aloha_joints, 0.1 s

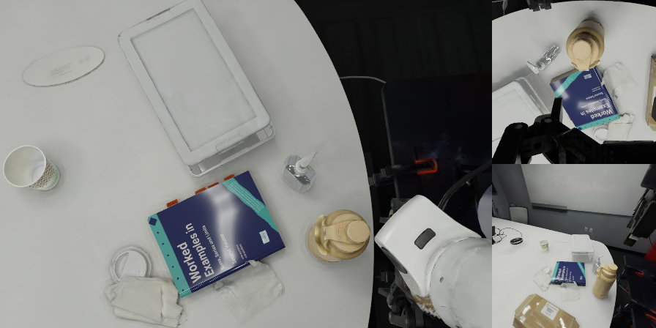R joints 2 -45 16 -161 -2 120 20, 316 54 443, 8 -18 -98, 13 98 -16, 88. Camera 504 61 1130, -2 -21 -98, -99 10 0
[0.027, -0.781, 0.277, -2.814, -0.026, 2.097, 0.348, 1.00]

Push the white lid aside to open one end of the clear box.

[-0.068, -0.665, 0.257, -2.796, -0.040, 2.189, 0.388, 1.00]
